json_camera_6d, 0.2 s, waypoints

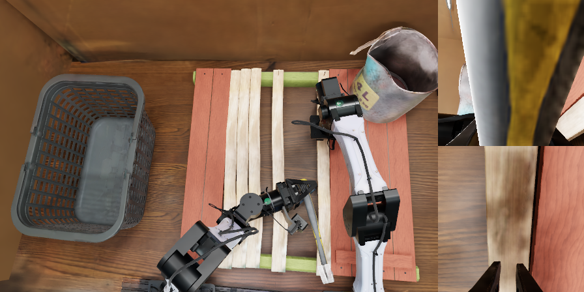R 312 -37 1065, 13 20 97, 99 3 -14, 12. L 247 111 960, 94 -35 2, 12 38 92, 38. Camera 1128, -13 -26 -96
{"right": {"position": [0.312, -0.037, 1.065], "rotation": [0.056, -0.979, 0.195, 0.990, 0.029, -0.137], "gripper": 0.012}, "left": {"position": [0.247, 0.111, 0.960], "rotation": [0.325, 0.857, -0.399, 0.125, 0.380, 0.917], "gripper": 0.038}}

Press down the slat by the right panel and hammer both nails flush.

{"right": {"position": [0.312, -0.037, 1.065], "rotation": [0.056, -0.979, 0.195, 0.990, 0.029, -0.137], "gripper": 0.012}, "left": {"position": [0.251, 0.111, 0.964], "rotation": [0.324, 0.861, -0.392, 0.123, 0.372, 0.920], "gripper": 0.000}}
